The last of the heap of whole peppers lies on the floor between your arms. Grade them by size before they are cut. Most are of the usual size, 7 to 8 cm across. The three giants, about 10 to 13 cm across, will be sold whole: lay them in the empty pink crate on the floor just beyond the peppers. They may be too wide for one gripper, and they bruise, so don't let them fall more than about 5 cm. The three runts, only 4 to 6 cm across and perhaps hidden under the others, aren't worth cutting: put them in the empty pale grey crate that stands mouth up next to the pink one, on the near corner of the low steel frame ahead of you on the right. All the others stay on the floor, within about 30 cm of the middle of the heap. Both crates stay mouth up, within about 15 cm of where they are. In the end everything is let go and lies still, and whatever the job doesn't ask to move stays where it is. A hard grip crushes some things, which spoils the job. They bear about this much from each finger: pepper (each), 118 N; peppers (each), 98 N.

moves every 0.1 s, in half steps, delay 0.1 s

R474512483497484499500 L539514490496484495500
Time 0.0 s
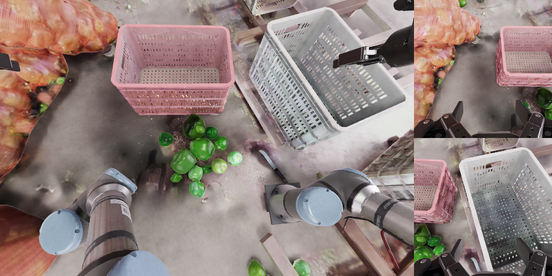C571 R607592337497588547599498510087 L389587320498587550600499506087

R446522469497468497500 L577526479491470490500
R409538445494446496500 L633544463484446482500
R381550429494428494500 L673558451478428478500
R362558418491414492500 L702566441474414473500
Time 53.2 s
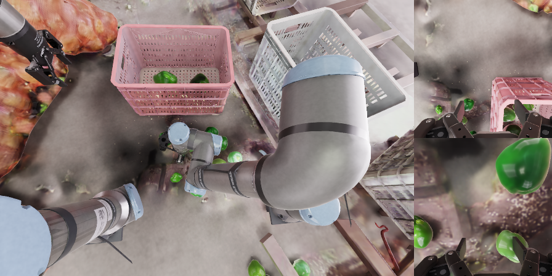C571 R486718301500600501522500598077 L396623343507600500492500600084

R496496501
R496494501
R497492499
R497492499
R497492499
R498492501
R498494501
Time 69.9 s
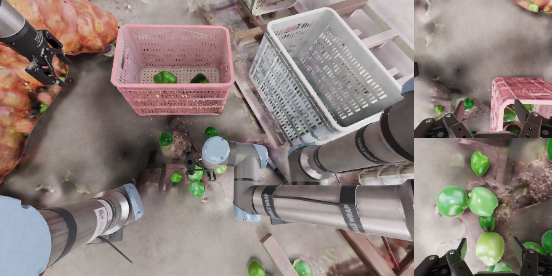C571 R515696280500600499486501599075 L396623343507600500493500600084

hold
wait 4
R500530500503494501500
R500562500503490501500
R500592500504488501500
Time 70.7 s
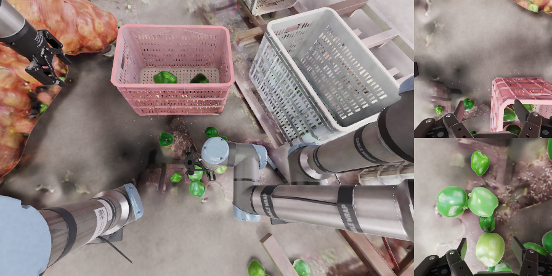C571 R515697280500600499486501599075 L396623343507600500493500600084

R504612499504488499500
R504612499502492499500
R504606499
R504592499
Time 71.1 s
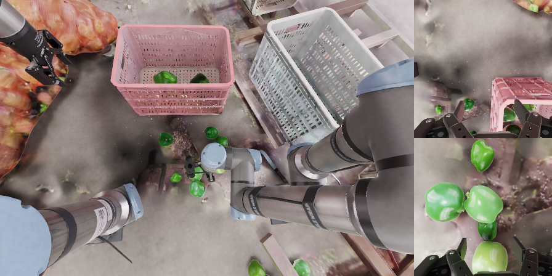C571 R515709279500600501481499598075 L396623343507600500493500600084

R504582499
R504570499
R504564499
R504550499
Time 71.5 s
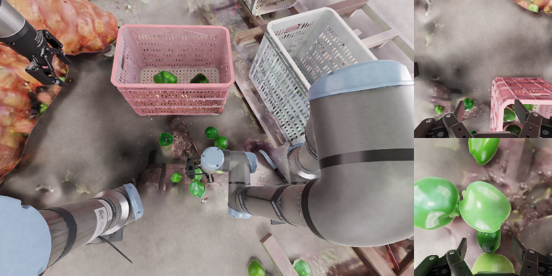C571 R515719279500600501481499598075 L396623343507600500493500600084

R502538499
R503524501500500500460
R503514501500500500460
R502508499500500500460
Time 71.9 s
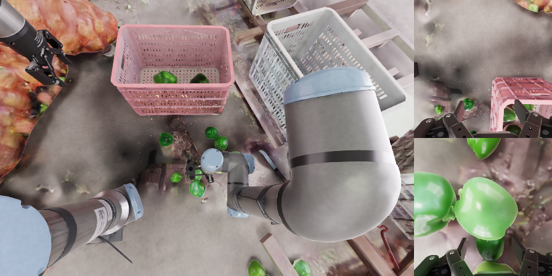C571 R515724279500600501481499598075 L396623343507600500493500600084

hold
R502502499500500500460
R502500499500500500460
R506494500499500498460
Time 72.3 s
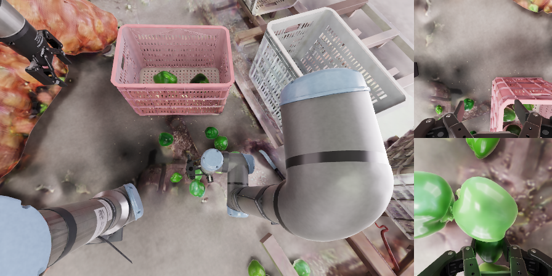C571 R515725280499600501481499598043 L396623343507600500493500600084

R506496500499500498460
R506496500499500498460
R504496501500500500460
R503496501
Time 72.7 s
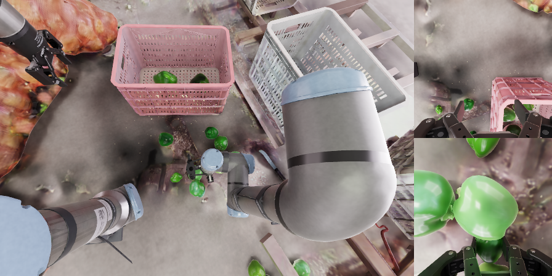C571 R515725280500600501481499598042 L396623343507600500493500600084

hold
hold
hold
R500498500
R500496500
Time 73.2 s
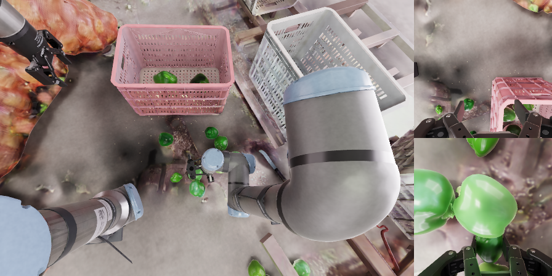C571 R516724280500600501481499598042 L396623343507600500493500600084

R500492500
R500490500
R493458525
R487426550
R486392549
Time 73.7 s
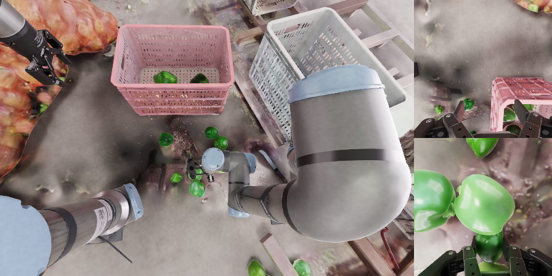C571 R516722281500600501481499598042 L396623343507600500493500600084

R488368540
R493378523
R497396511
R499426504
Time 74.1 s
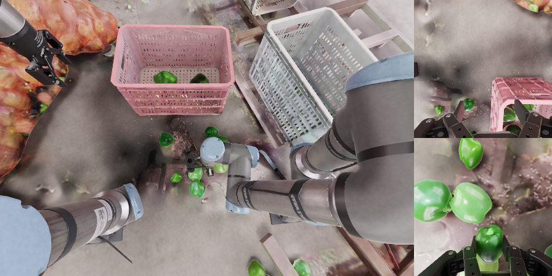C571 R514709286500600501481499598042 L396623343507600500493500600084

R499450503
R498470501
R498484501
R498492501
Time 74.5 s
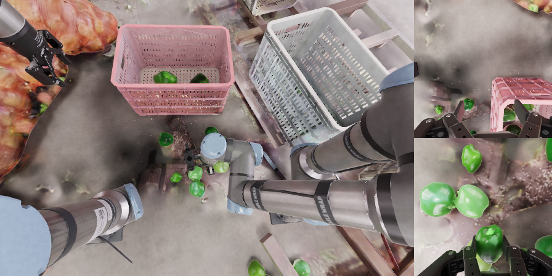C571 R514701286500600501481499598042 L396623343507600500493500600084

hold
hold
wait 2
R521470512
R543440524498502501490
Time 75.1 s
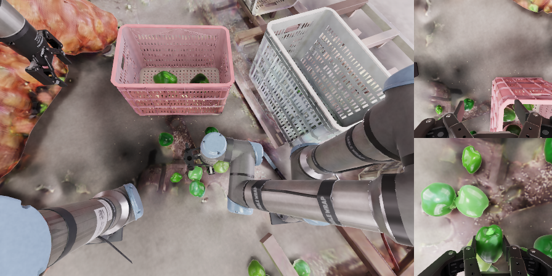C571 R514701286500600501481499598042 L396623343507600500493500600084

R577396543498504501490
R604362555496506501490
R626338565496508501490
R638322569496508501490
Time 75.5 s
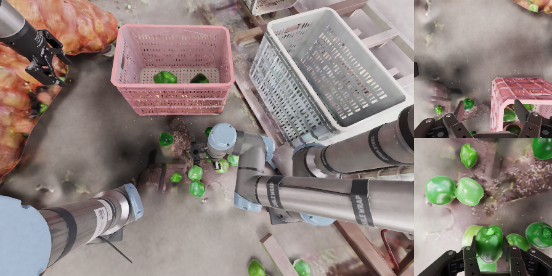C571 R522690291499600500482500598042 L396623343507600500493500600084

R643314574496508501490
R648310574496508501490
R650312576497508503490
R653314577497510503490
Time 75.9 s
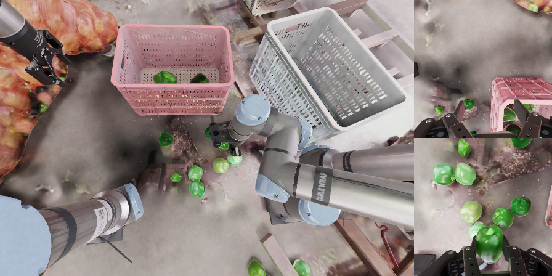C571 R538668300499600499485501599042 L396623343507600500493500600084

R658318580495510504490
R660320581495510504490
R668326585495512504490
R670332586495512504490
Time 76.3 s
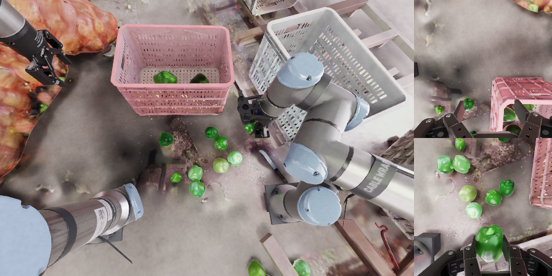C571 R556646310497600497489503599042 L396623343507600500493500600084

R678342590495514504490
R681350593495514504490
R689366597493516504490
R694376601493516504490
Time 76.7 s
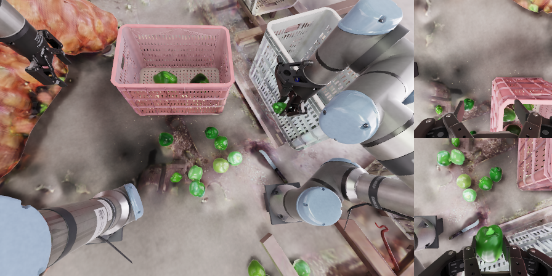C571 R577626321496600495495505600042 L396623343507600500493500600084

R704402605493518504490
R709422609493518504490
R713468612493516504490
R714508612493516504490
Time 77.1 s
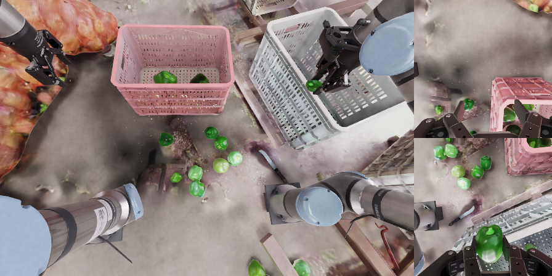C571 R604612335493599492503508600042 L396623343507600500493500600084

R702564605495512504490
R689606597494510502490
R664646586496508501490
R644674576
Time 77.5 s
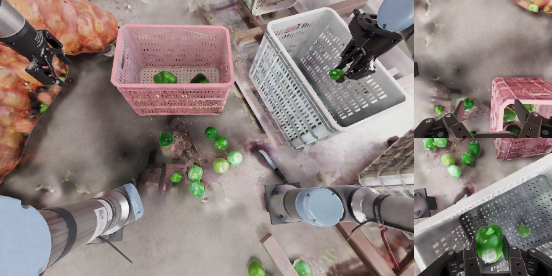C571 R624618347492599491507510599042 L396623343507600500493500600084

R624694565
R611706557
R601708552
R595710547
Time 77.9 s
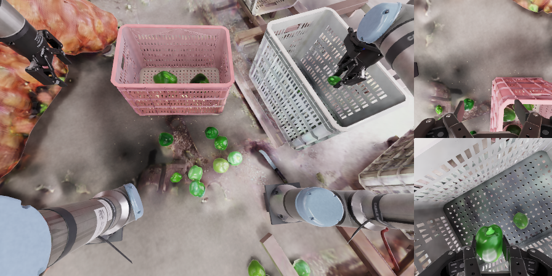C571 R640639355491599490509511599042 L396623343507600500493500600084

R580708539
R567708531
R544690519
R528672510
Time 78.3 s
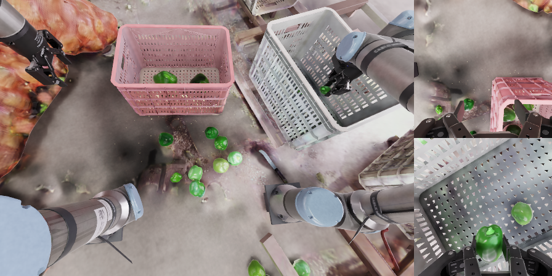C571 R650664361491599490509511599042 L396623343507600500493500600084

R513642502
R506618500
R503594497
R501578497
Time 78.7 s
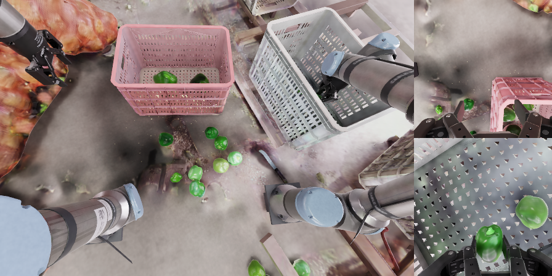C571 R653682362491599490509511599042 L396623343507600500493500600084

R501554497500500500520
R501534497500500500520
R501520497500500500520
R499510498500500500520
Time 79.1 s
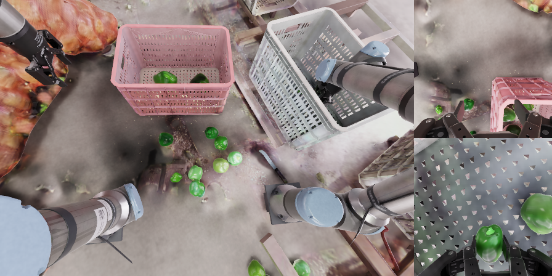C571 R653688362491599490509511599042 L396623343507600500493500600084

R499508496500500500520
R499506496498500501506
R499504498
hold
